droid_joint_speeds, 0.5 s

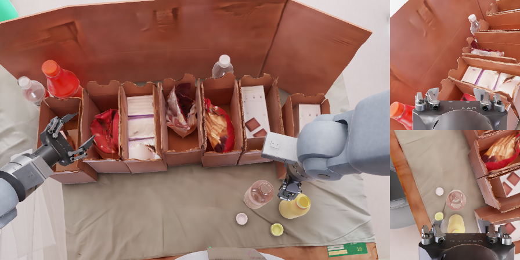R joints -107 -73 49 130 105 -24 3, 277 -154 318, 0 1 -100, 97 -25 0, 65. L joints 4 9 72 -119 -32 -2 -5, 401 328 318, 72 -33 -61, -67 -55 -50, 67. Camera 119 50 1172, 31 1 -95, 2 -100 0

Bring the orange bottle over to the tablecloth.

[0.00, 0.00, 0.00, 0.00, 0.00, 0.00, 0.00, 0.37, -0.07, -0.03, 0.00, 0.05, -0.70, 0.04, -0.16, 0.34]
